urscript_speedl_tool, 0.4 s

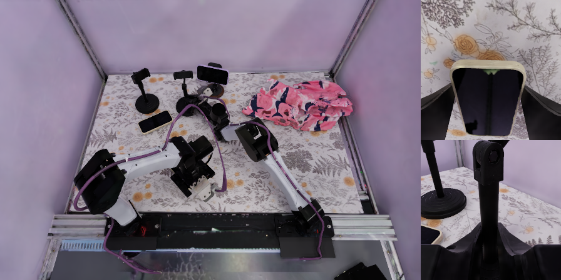R -137 885 735, -73 -25 64, 66 0 75, 17. L -103 904 358, 14 98 -11, -76 4 -65, 76. Camera 955, -3 87 50, 100 3 0

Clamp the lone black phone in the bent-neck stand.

speedl(in_tool([0.000, 0.000, 0.000, 0.00, 0.00, 0.00]), a=5) # right
rq_move(255) # right
speedl(in_tool([-0.053, -0.036, -0.052, 0.47, 0.01, -0.52]), a=5) # left
rq_move(151) # left
